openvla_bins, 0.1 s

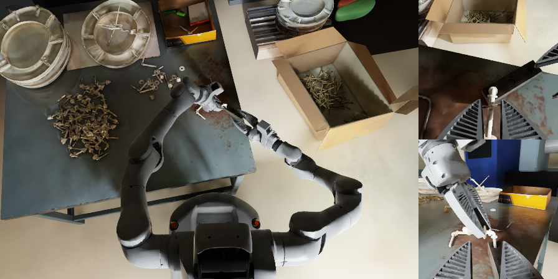R 131 -115 1435, -69 -57 45, 71 -67 24, 42. L 53 -169 1469, 46 10 89, 42 85 -31, 25. Camera 1389, 0 -34 -94

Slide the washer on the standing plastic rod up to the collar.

128 128 128 128 128 128 91 130 129 127 128 124 117 48
